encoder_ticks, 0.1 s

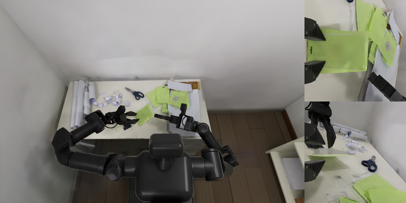R joints -4 -35 17 -125 -113 39 -28, 396 24 101, 39 84 -37, 21 -47 -85, 33. L joints 53 100 28 -119 63 9 -24, 408 183 50, 31 -68 -66, -91 -42 0, 42. Camera -126 42 1278, 48 1 -88, -1 -100 -2
2002,1650,2238,630,764,2497,1724,33,2652,3186,2371,697,2761,2150,1780,42

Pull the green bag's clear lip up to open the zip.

2037,1593,2163,553,724,2510,1680,35,2633,3210,2372,682,2762,2209,1777,30
